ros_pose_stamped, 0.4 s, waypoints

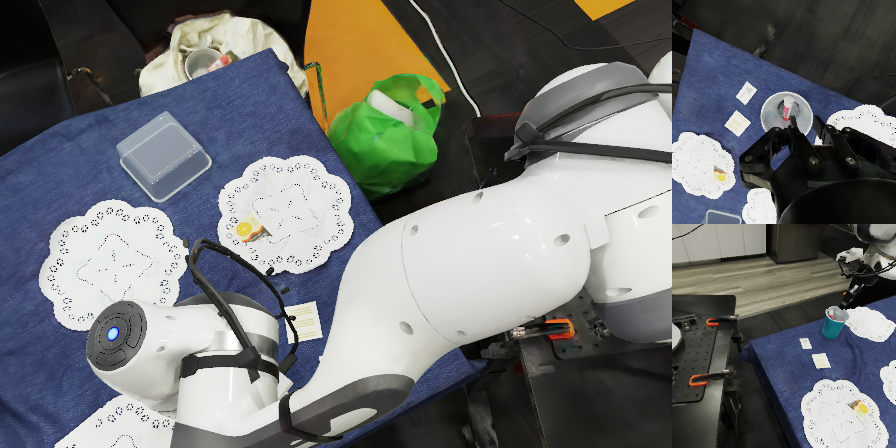R 630 155 146, -19 9 -98, 73 68 -8, 33. Camera 515 322 1090, -6 -42 -91, -99 15 0
pose: {position: {x: 0.6297, y: 0.1554, z: 0.1462}, orientation: {x: -0.398, y: -0.911, z: -0.004, w: 0.106}}
gripper: {position: 0.0334}

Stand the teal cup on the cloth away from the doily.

pose: {position: {x: 0.6070, y: 0.1391, z: 0.1395}, orientation: {x: -0.384, y: -0.907, z: -0.065, w: 0.161}}
gripper: {position: 0.0331}
